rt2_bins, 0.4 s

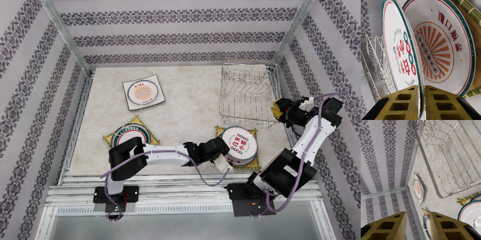R 287 -381 262, 74 52 -42, -35 -24 -91, 23. L 168 -195 95, 37 -69 -63, -30 56 -78, 4. Camera -160 5 952, 49 0 -87, -2 -100 -1

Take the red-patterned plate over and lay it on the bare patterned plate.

0 128 128 128 128 128 128 195 129 127 125 128 128 128 255
